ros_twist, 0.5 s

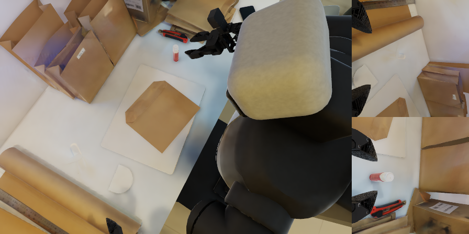R 385 -292 144, 76 14 -64, 18 -98 0, 58. L 275 435 247, 75 -33 -58, -41 -91 -1, 92. Camera 137 197 949, 15 -24 -96, -84 -54 0

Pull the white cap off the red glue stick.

right_twist: {linear: {x: 0.054, y: 0.006, z: -0.044}, angular: {x: 0.00, y: 0.00, z: 0.00}}
right_gripper: {position: 0.057}
left_twist: {linear: {x: 0.002, y: -0.001, z: 0.001}, angular: {x: 0.00, y: -0.01, z: 0.00}}
left_gripper: {position: 0.092}
